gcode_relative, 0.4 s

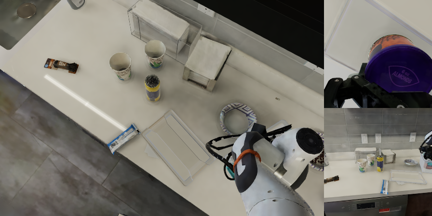R 539 -215 37, 0 -4 -100, 99 -14 0, 88. Camera 298 95 959, 31 11 -94, 35 -94 1

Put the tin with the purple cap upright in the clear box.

G91 G1 X0.1 Y0.0 Z-0.2 A0.0 B0.0 C0.0 S88.4
